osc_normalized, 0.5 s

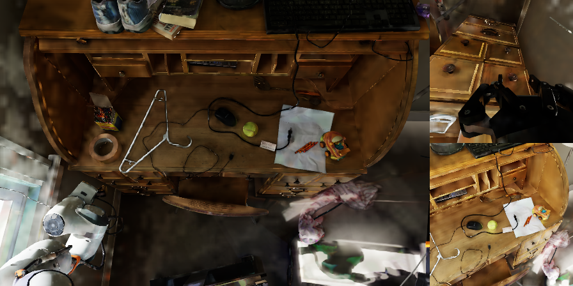R 552 345 118, 47 -2 -88, 2 100 -2, 61. Camera 255 -106 1222, 34 -7 -94, -20 -98 0

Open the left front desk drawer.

[-0.001, 0.003, 0.003, -0.006, -0.002, -0.003, -0.38]
